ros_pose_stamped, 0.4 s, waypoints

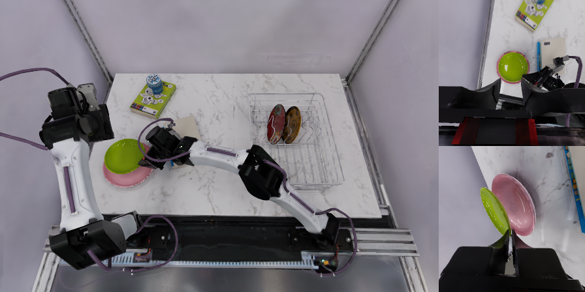R 256 315 81, 31 68 -66, -27 -60 -75, 3. L 261 393 261, 64 14 -75, 21 -98 0, 49. Camera -172 16 928, 51 2 -86, 1 -100 -2
right_pose: {position: {x: 0.2559, y: 0.3153, z: 0.0809}, orientation: {x: -0.891, y: 0.191, z: -0.087, w: 0.402}}
right_gripper: {position: 0.0034}
left_pose: {position: {x: 0.2609, y: 0.3931, z: 0.2606}, orientation: {x: -0.931, y: -0.100, z: -0.348, w: 0.037}}
left_gripper: {position: 0.0487}

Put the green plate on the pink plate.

right_pose: {position: {x: 0.2509, y: 0.3093, z: 0.0418}, orientation: {x: -0.909, y: 0.192, z: -0.086, w: 0.359}}
right_gripper: {position: 0.0140}
left_gripper: {position: 0.0492}
